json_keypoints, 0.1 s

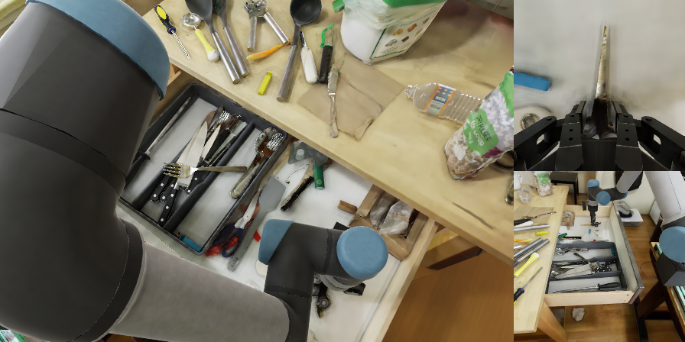R 435 -505 47, 0 0 -100, 19 -98 0, 30. Camera 241 -459 833, 35 29 -89, 65 -76 0
{"arm": {"points": [435.2, -505.2, 167.5, 430.5, -480.3, 47.6, 440.3, -529.2, 47.4]}}

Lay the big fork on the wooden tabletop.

{"arm": {"points": [435.3, -504.7, 178.1, 430.6, -479.8, 58.2, 440.3, -528.7, 58.0]}}
